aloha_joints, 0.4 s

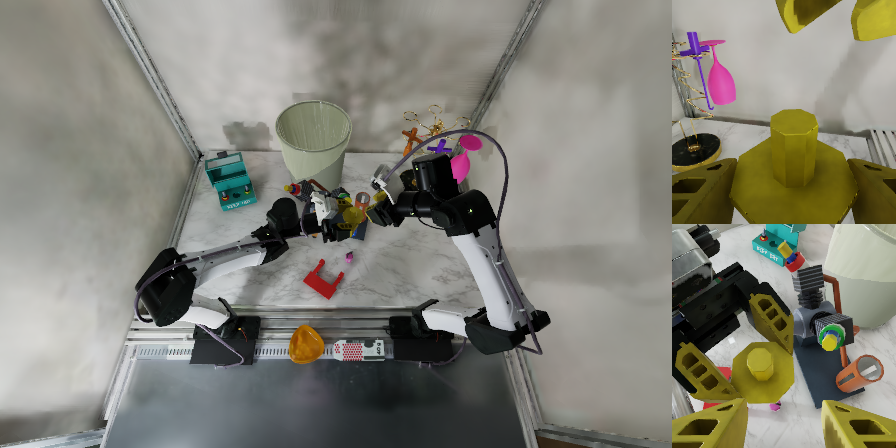R joints 28 69 95 -70 -22 -23, 228 -118 375, 43 64 -64, 85 -53 5, 37. L joints -45 81 47 36 32 0, 236 -73 306, 20 -98 3, -98 -20 -1, 53. Camera -172 -11 952, 51 -2 -86, 0 -100 2
[-0.787, 1.420, 0.827, 0.620, 0.554, 0.004, 0.57, 0.495, 1.198, 1.658, -1.217, -0.377, -0.410, 0.39]

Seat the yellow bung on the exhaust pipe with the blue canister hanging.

[-0.790, 1.444, 0.833, 0.640, 0.554, -0.010, 0.14, 0.496, 1.208, 1.678, -1.294, -0.422, -0.440, 0.39]
